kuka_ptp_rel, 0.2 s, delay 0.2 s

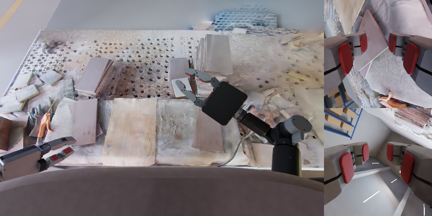R joints -90 121 -66 97 64 -74 -125, 517 -85 274, 66 75 0, -66 58 -47, 46. L joints -47 1 147 -86 124 58 -90, 278 455 43, 59 -44 -68, -54 41 -73, 52. Torso joints 188. Base. Camera 79 -3 805, 47 1 -88, 0 -100 -1

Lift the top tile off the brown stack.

R: GRIP(51.2)
L: PTP_REL {A1 0.01, A2 5.96, A3 4.78, A4 -3.93, A5 -3.26, A6 4.57, A7 1.03}
L: GRIP(75.0)
SET_base({forward 0.0, left 0.0, turn_left 0.05})
